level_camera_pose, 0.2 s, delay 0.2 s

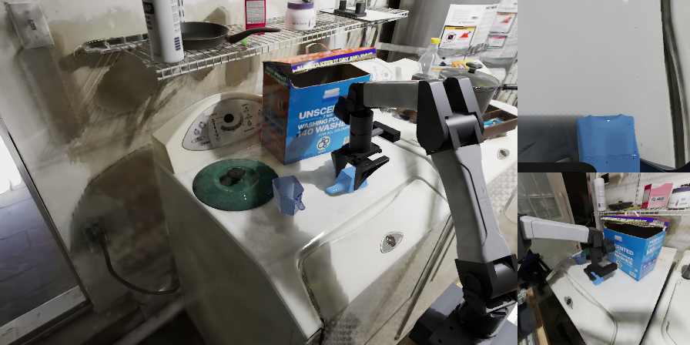R 253 542 729, 14 99 -1, 47 -7 -88, 73. Camera 558, 1 58 82, 100 -1 0
R563636432514599499547493412073

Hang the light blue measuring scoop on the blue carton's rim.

R562635436512599507547501412066
